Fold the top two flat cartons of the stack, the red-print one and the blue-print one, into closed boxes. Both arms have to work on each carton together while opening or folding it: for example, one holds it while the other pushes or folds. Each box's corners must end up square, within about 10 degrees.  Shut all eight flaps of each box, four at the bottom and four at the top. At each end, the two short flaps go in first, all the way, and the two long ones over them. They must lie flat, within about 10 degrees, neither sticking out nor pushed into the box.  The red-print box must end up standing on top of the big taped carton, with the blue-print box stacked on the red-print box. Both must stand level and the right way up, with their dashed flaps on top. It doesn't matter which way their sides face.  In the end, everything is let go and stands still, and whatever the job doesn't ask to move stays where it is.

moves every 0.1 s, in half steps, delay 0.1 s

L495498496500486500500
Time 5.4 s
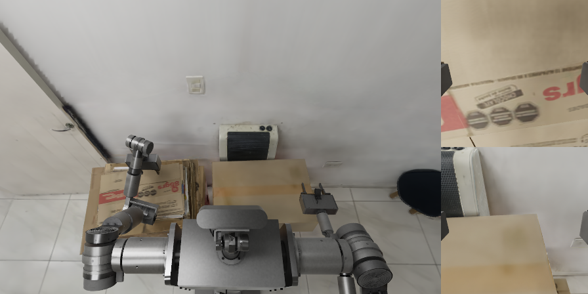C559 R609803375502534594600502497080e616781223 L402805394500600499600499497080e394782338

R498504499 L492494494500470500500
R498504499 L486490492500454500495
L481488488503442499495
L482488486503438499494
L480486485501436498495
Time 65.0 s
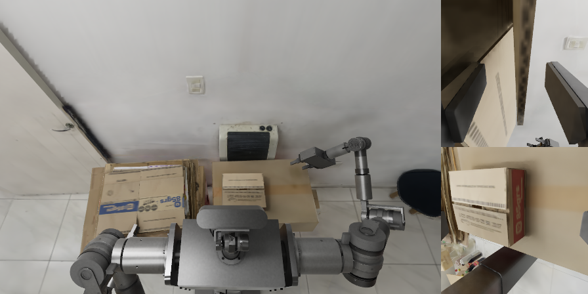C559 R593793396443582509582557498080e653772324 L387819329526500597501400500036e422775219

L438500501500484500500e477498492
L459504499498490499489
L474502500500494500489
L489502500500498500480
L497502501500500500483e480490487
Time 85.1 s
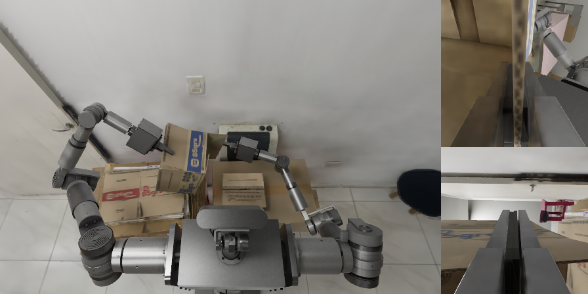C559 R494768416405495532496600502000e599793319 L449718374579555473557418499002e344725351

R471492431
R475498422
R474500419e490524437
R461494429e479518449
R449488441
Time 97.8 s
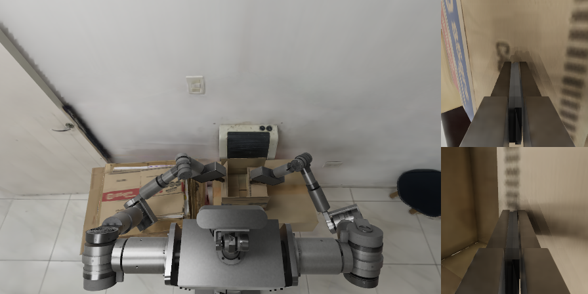C559 R534814383443582509582557500000e621789322 L503805381557582501582443500000e400780342

R501492503e489500504 L580528496
R501458513 L559534495
R506430522 L542536494e539514480
R508404536 L523530497e528514480
R511390544 L515522496
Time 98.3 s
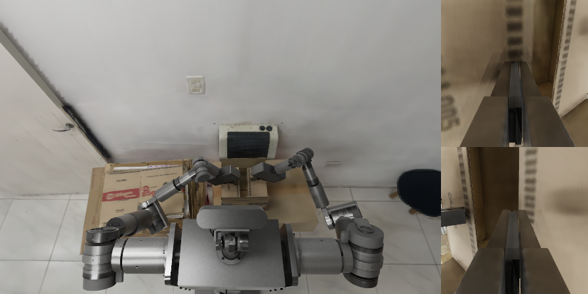C559 R536803386443582508582557499000e619785329 L517813380557582500582443500000e413782340

R507408569 L507510499
R504432587
R500460600
R497482612
R496492590e461460544
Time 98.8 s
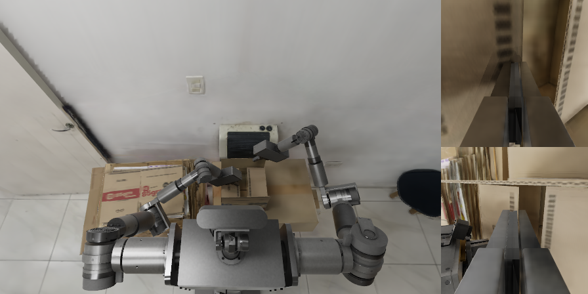C559 R537788409443582508582557500000e615773346 L518815381557582500582443500000e414783338

R496496568e462470532
R494492534
R496496509
R499498502
hold
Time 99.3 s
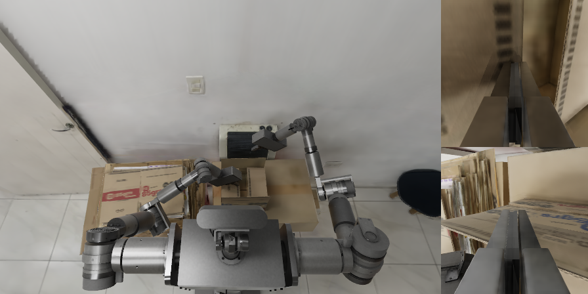C559 R537787418443582509582557499000e610768351 L518815381557582500582443500000e414783339

hold
R500502500 L498472490
L493446482
R503516497 L493414471
R506534496 L490392463
R507556484 L496400444
R510570472e500546454 L496420429
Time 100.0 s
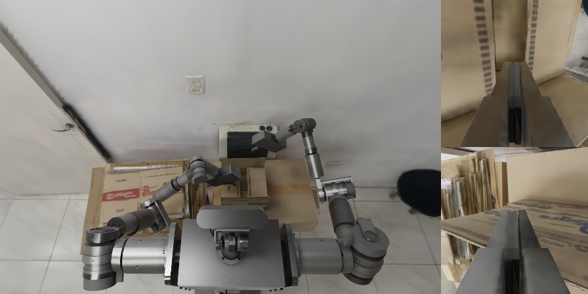C559 R537793417443581509582557500000e611771347 L515794371557582501582443501000e417782340

R506550446e500550450 L500456404
R496522424 L505482384e531534450
R494520419 L502508400e522540440
R495524417 L502522425
R498538425 L495550467
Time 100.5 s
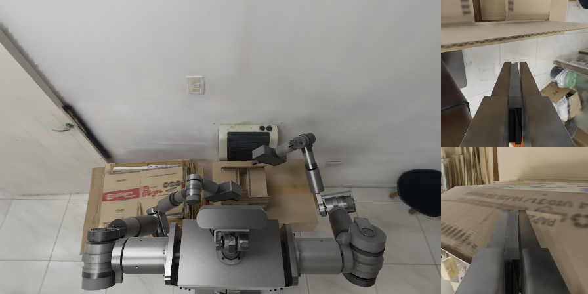C559 R537801399443582509582557500000e613782335 L515790348557582501582443500000e421786332

R499552432 L488572501
R502552446 L489556539e489520465
R502548461 L497530562e514504489
R501536477 L509518574
R501526483 L507520584
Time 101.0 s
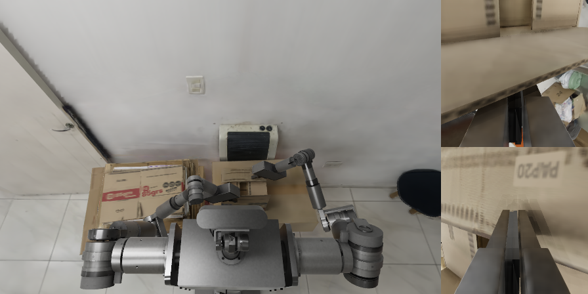C559 R537812387443582509582557500000e615790323 L514802358557582500582443500000e417790327

R501512492 L502528580
R503500497 L500542570
R518472504 L497544551
R529450508 L497540538
R550426515500500500514 L497528523
